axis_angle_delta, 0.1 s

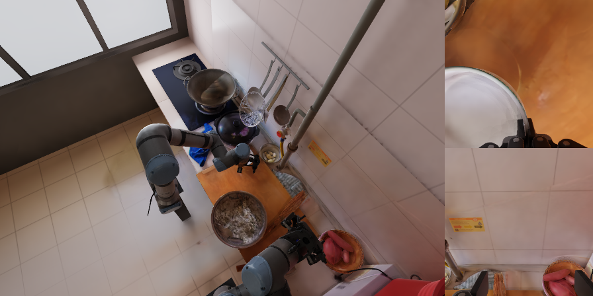R 373 -269 630, 84 0 -55, -1 -100 -2, 88. L 453 209 118, 13 12 -98, -70 -70 -17, 6. Camera 58 -215 1419, 25 40 -88, 85 -52 0

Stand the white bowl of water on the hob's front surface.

left position: -5.6 4.2 4.7; rotation: -0.18 0.98 -0.01 0.2; gripper: 0.1
